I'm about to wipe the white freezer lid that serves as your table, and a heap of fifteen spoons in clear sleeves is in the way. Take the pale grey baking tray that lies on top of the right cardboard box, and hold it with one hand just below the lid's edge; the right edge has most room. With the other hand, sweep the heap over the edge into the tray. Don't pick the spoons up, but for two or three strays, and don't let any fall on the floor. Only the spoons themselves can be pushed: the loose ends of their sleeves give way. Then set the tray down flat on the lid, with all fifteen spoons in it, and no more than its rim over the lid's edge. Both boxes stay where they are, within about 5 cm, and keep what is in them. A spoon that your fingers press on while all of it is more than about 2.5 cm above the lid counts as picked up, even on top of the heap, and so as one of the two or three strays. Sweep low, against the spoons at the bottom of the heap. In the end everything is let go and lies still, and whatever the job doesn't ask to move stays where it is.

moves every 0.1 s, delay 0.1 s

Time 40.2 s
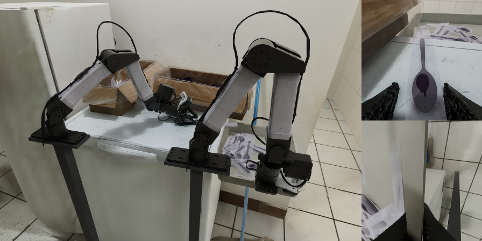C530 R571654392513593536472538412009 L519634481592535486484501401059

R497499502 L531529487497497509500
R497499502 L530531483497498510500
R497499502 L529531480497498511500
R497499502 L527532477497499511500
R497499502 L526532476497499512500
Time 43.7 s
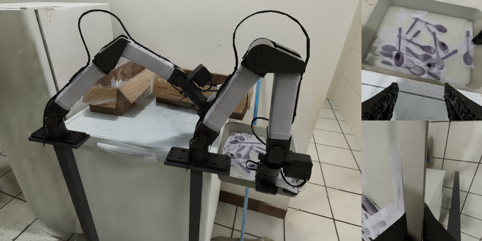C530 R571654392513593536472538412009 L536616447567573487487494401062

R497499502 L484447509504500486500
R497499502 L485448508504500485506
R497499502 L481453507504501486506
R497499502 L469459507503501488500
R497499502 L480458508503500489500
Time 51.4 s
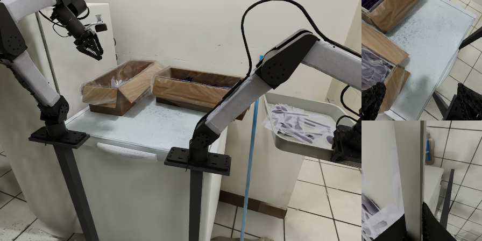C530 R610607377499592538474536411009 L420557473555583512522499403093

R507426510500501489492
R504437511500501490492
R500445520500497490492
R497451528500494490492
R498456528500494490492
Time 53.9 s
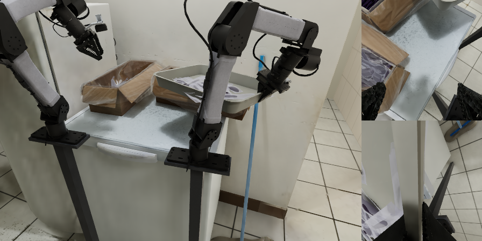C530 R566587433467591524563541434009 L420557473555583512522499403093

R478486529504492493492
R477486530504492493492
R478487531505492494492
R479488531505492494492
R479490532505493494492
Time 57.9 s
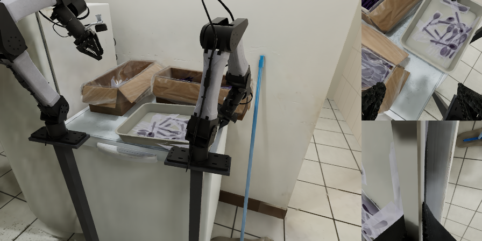C530 R536630454465593510588536471009 L420557473555583512522499403093

R498499501
R498499500
hold
hold
hold
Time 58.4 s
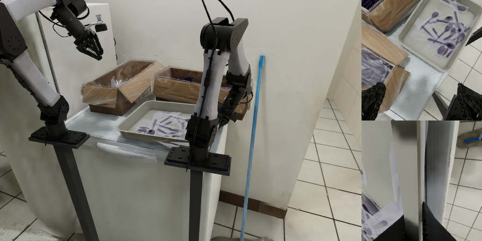C530 R536630455465593511587537469009 L420557473555583512522499403093

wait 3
R497507501
R495515504
R491518506
R487520507
R484515506
R487511507
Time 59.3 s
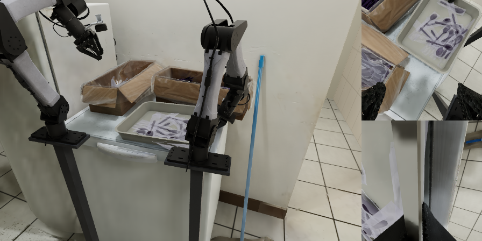C530 R533633457464592512587538470009 L420557473555583512522499403093

R490509505
R495508502
R495508502
R495508502
R493509503
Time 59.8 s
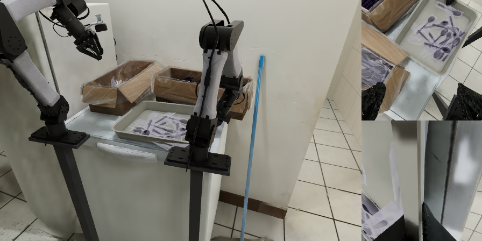C530 R529634459463592512587539470009 L420557473555583512522499403093

R493509503
R495509502
R498508500
R500508499
R501508498
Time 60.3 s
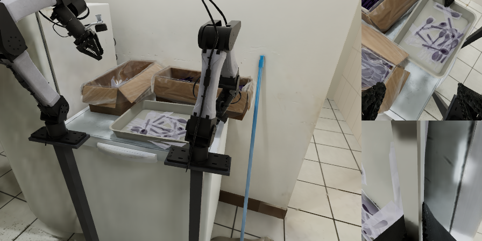C530 R527634461463592512587539470009 L420557473555583512522499403093

R501508498
R501508498
R502507499
R503505499
R504504498499500497492
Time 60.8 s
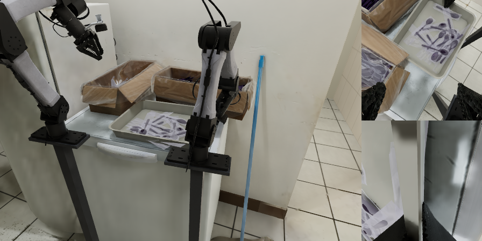C530 R526635461462592513586540469009 L420557473555583512522499403093

R504503498499500497492
R505503498499500497492
R505502498499500497492
R505502498499500497492
R505502498499500497492
R505502498499500497492
R505502498499500497492
R505502498499500497492
R505502498499500497492
R504501499
R504501499
R504501499
R503501499
R503501499
R503501499
R503501499
R503501499
R503501500
R503501499
R503501500
R503501500
R503501500
R503501500499500498524
R503501499499500498524
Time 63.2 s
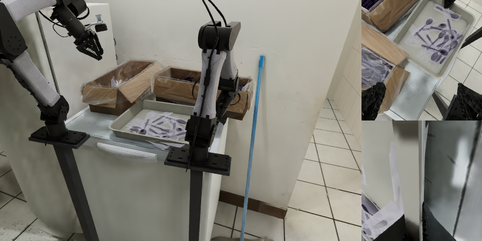C530 R526635461462592513586540469011 L420557473555583512522499403093

R503501499499500498519
R503505498
R503505498
R503505498
R503505498
R503505498
R507491496
R511477495
R513463494
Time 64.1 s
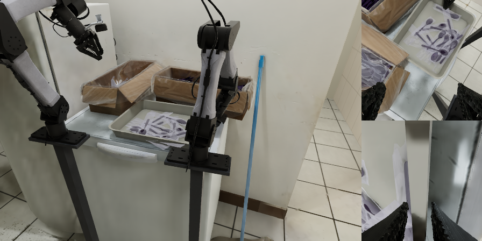C530 R527635460465593512587537469031 L420557473555583512522499403093

R510449497502499503500
R505433501505498506500
R502424501505497507500
R499418498504497509500
R495416494503497510500
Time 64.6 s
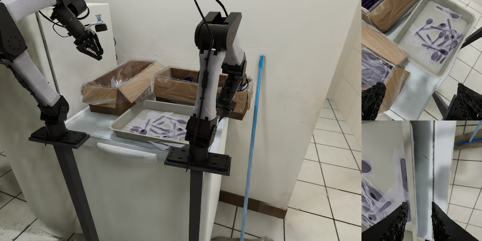C530 R536618460473596511589529466032 L420557473555583512522499403093

R489438492502497511500
R483460491501497511500
R479478492501497511500
R481483496502497510500
R484483501505498509500
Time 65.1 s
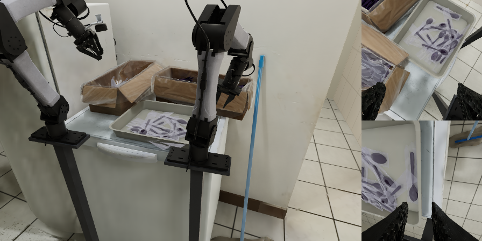C530 R538604457471596508589530466032 L420557473555583512522499403093

R485483503506498509500
R487484506507499508500
R488485508507499508500
R490489508506500507500
R492494507505501506500
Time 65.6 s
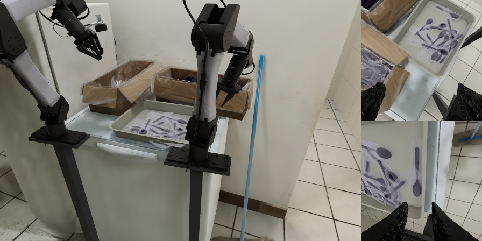C530 R536601457468594508589533469032 L420557473555583512522499403093

R494497505503501505500
R496499504502501503500
R498500502
hold
hold
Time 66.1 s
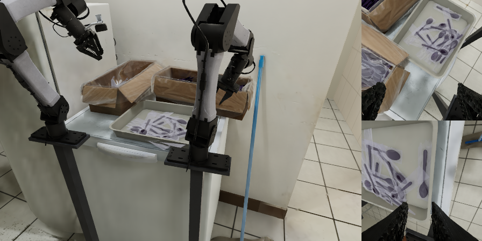C530 R534600458464592512587538469032 L420557473555583512522499403093

hold
hold
hold
hold
hold
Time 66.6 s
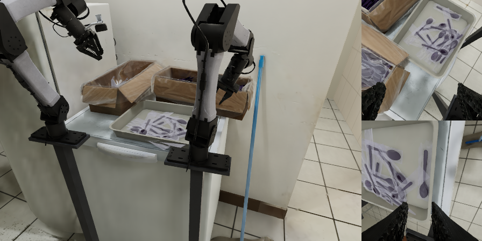C530 R534600458463592512587538469032 L420557473555583512522499403093

hold
hold
hold
hold
hold
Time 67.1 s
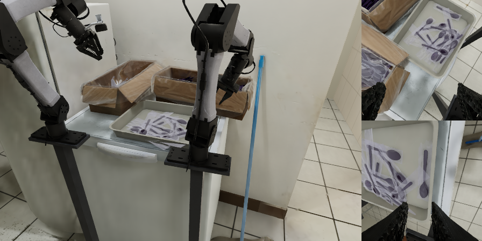C530 R534600458463592512587538469032 L420557473555583512522499403093

hold
hold
hold
hold
hold
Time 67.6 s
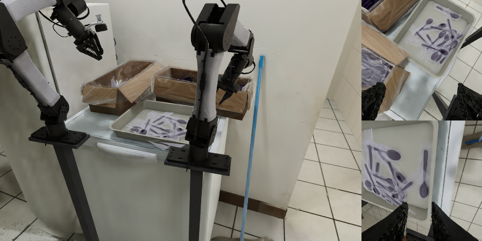C530 R534600458463592512587538469032 L420557473555583512522499403093

done
